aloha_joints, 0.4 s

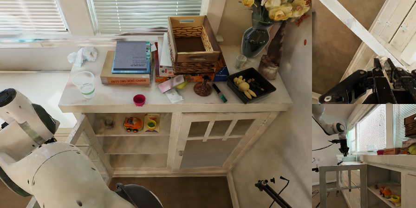R joints 14 11 17 -103 -9 119 108, 566 303 388, 12 1 -99, 95 28 12, 14. Camera 96 -23 1143, 59 -14 -79, -23 -97 0
[0.237, 0.188, 0.301, -1.789, -0.150, 2.079, 1.890, 0.16]

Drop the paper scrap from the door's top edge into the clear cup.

[0.188, 0.236, 0.247, -1.542, -0.157, 2.016, 1.811, 0.00]
